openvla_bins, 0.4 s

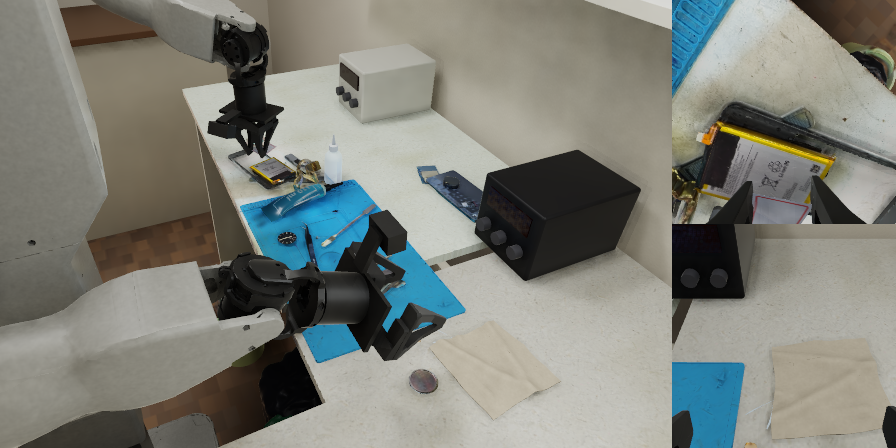R 95 89 624, 84 7 54, 41 56 -72, 89. L -158 -145 1023, 0 79 62, -88 -29 37, 27. Camera 583, 0 -79 -61

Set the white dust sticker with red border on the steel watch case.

128 128 128 128 128 128 252 116 105 156 126 156 148 59
